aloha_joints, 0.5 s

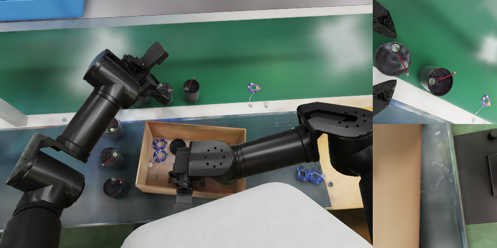R joints -72 -20 111 -108 26 16 71, 280 17 16, 1 -1 -100, 15 99 -1, 58. L joints -55 17 -50 -61 4 51 -49, 608 81 61, 24 -42 -87, -87 -50 0, 74. Camera 148 28 861, 38 -2 -93, -7 -100 0
[-0.958, 0.301, -0.880, -1.071, 0.072, 0.897, -0.855, 0.80, -1.250, -0.346, 1.942, -1.883, 0.460, 0.271, 1.243, 0.63]

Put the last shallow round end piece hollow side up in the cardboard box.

[-0.959, 0.302, -0.883, -1.070, 0.077, 0.895, -0.853, 0.80, -1.249, -0.346, 1.942, -1.883, 0.462, 0.271, 1.243, 0.56]
